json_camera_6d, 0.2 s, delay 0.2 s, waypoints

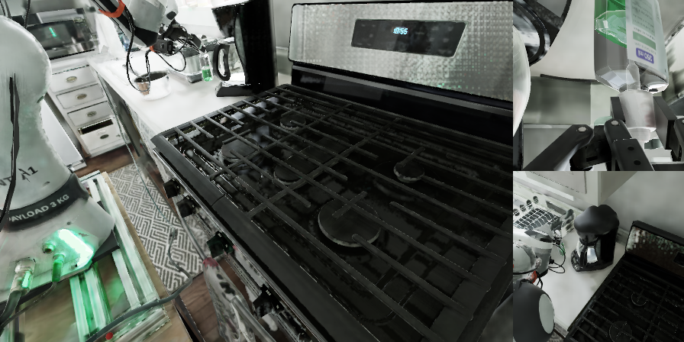R -231 -504 1033, 59 15 79, -71 -36 60, 28. Camera 361, -12 -79 -61
{"arm": {"position": [-0.231, -0.504, 1.033], "rotation": [-0.378, 0.920, 0.106, -0.710, -0.362, 0.605], "gripper": 0.028}}

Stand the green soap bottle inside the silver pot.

{"arm": {"position": [-0.235, -0.506, 1.019], "rotation": [-0.378, 0.919, 0.113, -0.701, -0.363, 0.613], "gripper": 0.000}}
